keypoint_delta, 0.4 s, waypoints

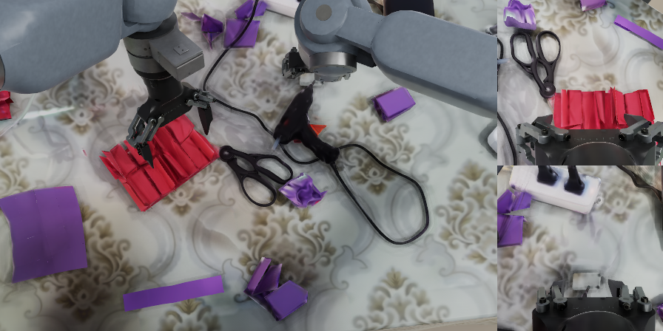R 109 909 477, 2 97 26, 100 -1 -5, 63. L -109 891 336, 8 92 -38, -77 -19 -61, 103. Camera 925, 0 94 33, 100 0 0

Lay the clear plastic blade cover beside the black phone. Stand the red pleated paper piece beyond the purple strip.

R500500500526500499474500502 L500500500519504514481495486
